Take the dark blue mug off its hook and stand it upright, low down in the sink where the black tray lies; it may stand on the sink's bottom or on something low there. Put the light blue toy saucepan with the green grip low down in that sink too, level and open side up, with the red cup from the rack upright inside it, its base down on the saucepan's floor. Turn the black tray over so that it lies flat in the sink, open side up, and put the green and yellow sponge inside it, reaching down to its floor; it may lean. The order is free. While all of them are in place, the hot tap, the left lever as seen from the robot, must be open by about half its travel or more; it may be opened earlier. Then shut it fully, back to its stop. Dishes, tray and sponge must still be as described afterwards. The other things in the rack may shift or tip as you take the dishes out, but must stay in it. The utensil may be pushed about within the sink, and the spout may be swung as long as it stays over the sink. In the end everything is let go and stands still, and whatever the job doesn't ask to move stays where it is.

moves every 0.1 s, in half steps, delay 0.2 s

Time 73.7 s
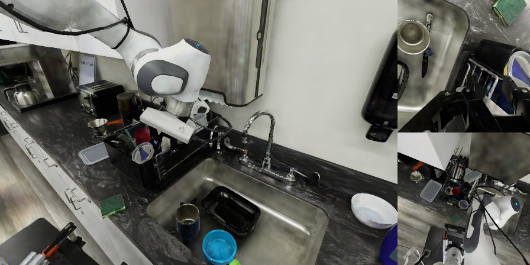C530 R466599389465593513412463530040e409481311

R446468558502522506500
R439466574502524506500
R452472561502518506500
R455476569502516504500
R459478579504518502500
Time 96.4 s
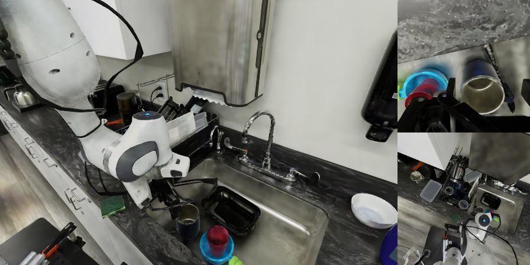C530 R468642365504600500439502579084e421486314

R406474498504492496500
R410478500502496496500
R409480506502500496500
R409482512502504494500
R409484516502508494500
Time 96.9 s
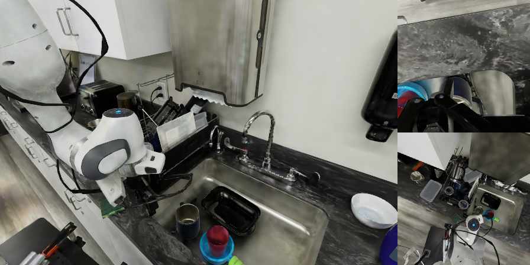C530 R450640366502600502435499576086e410482313

R409484518502512494500
R410482520502514494500
R416482520502514494500
R441482514500512494500
R453482511500514496500
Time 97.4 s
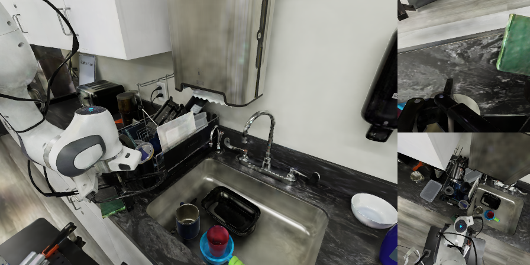C530 R432639370503600503439499579086e401480314

R463482510500514498500
R465482510498514498500
R465482508498514498500
R470484504496512500500
R476486500496510500500
